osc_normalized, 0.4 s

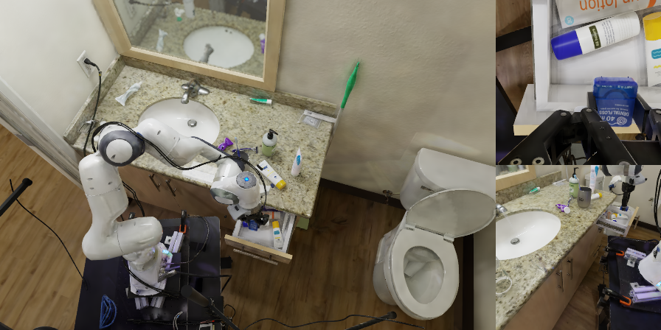R 447 106 9, 9 -17 -98, 95 -28 13, 39. Camera 406 -275 1332, 2 45 -89, 100 -4 0

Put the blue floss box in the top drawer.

[0.123, -0.134, -0.244, 0.005, 0.005, 0.005, 0.99]
